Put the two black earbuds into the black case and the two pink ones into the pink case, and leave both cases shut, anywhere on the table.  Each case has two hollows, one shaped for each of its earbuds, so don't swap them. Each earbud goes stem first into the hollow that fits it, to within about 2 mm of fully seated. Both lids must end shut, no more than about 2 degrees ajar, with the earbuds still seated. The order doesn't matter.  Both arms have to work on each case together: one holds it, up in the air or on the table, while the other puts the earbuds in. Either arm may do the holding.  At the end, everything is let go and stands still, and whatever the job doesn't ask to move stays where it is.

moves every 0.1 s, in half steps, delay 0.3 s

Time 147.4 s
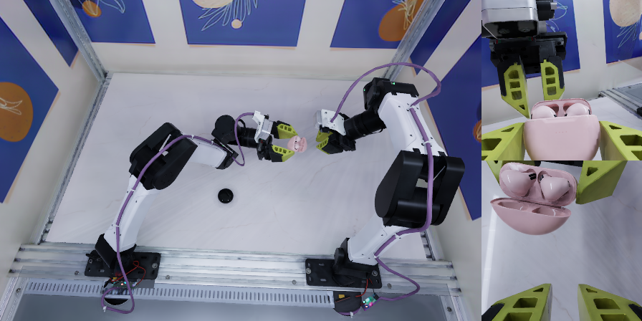C559 R553667363434575509506494600020 L537661360594481473475512404050

R465538512503502512500 L510572532487494513500
R461540514504500508500 L507572526487496513500
R463532514504500506500 L507574524487498515500
R471520514504500504500 L505576522487498515500
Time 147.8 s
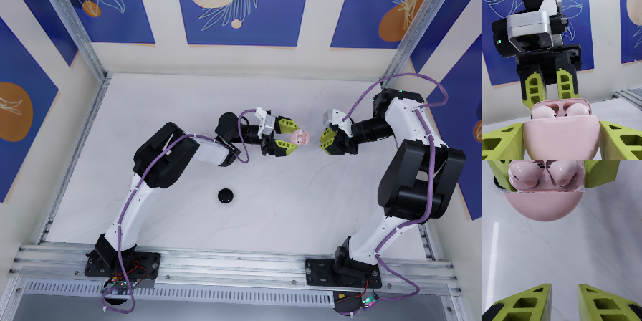C559 R555671365425565512515498599020 L539661365596480479481511403050

R485508513 L505576522487498515500
R488504509 L505570518487498513500
R492500502 L503550512491500511500
R492500498 L502522504496500504500
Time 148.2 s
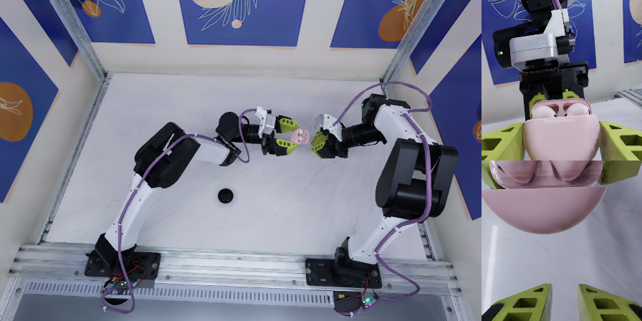C559 R550677366424564512515498599020 L539663366596481480481510402050

R490502497
R490502497 L500490498
R492500498 L500492496
R494498500 L500494496
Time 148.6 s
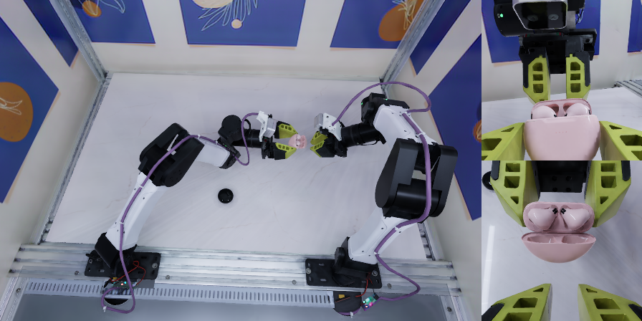C559 R550677367424564514515497599020 L540671368597485482482503402050

L500494496
L500494496
L500494496
L500494496
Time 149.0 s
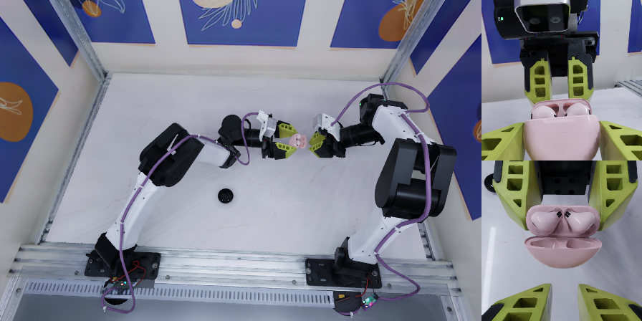C559 R549677367423563513515497599020 L540671368597485482482503402050

L500494498
L500494498
R494504498498500502480 L500496498
R486508499494500502480 L500496498
R484500499494502502495 L500496498
R484492499
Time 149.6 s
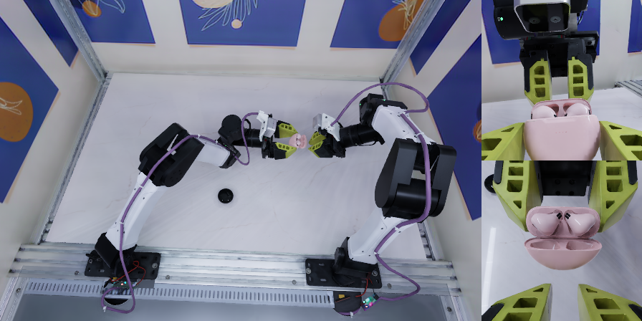C559 R549677367423563513515497599012 L540671368597485482482504402050

R490486501
R496478500
R498470502
R498462502
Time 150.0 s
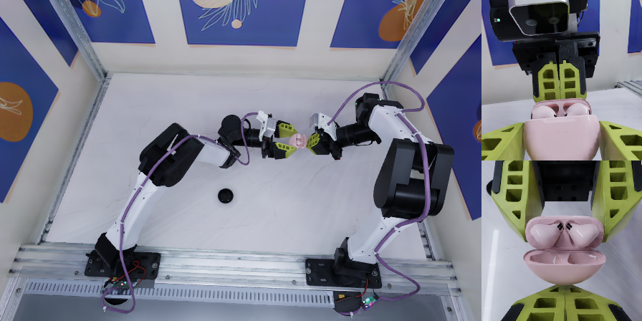C559 R546677367423562511515500599000 L540671368597485482482504402050

R494456502
R490454501
R492460500
R492464498
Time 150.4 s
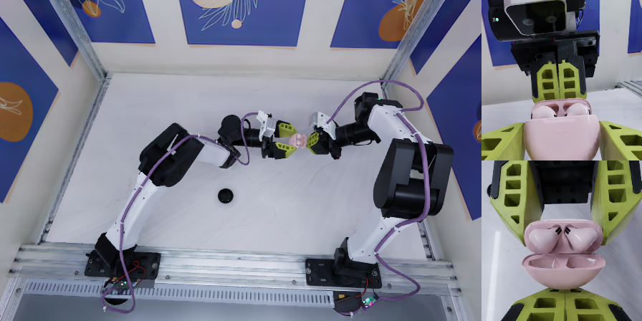C559 R546676367423562511516501599000 L540670368597484482482505402050

R494466496
R494468494
R496468494
R496468494
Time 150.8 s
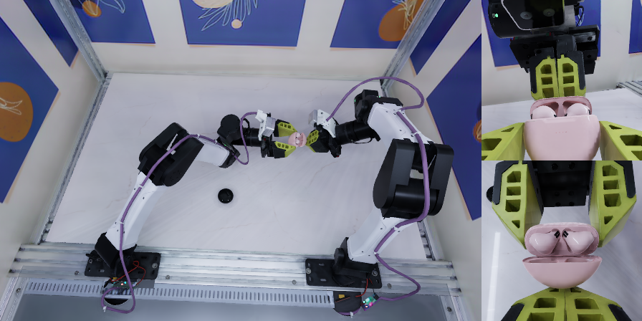C559 R545675368423562512516502599000 L539670369597484482483505402050

R496470496
R496476496
R498488496
R504500498
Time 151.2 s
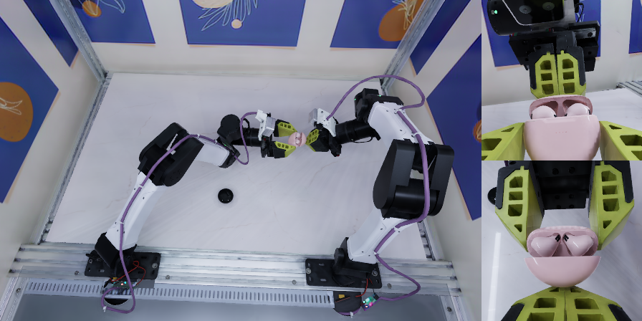C559 R545673368423562512516501599000 L539670369597484482483505402050

R506506500
R506506502
R506506502
R504506502
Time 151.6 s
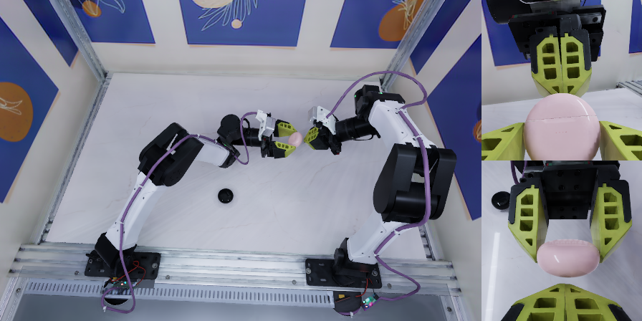C559 R544670367423562512515500599000 L539671369597484482483505402050

R502506502
R502506502
R502504502
R502504502
R502504502
R510502499
R516498499
R536484496
R550468491 L498500498
R554460491 L484506499498494508500
R545464486498494500500 L470514498497490514500
